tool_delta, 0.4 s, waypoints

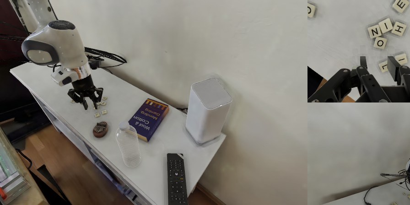R -287 523 525, -3 100 -1, 100 3 6, 35. Camera 563, -2 70 72, 100 3 0

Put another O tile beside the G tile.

R506509519497501526499
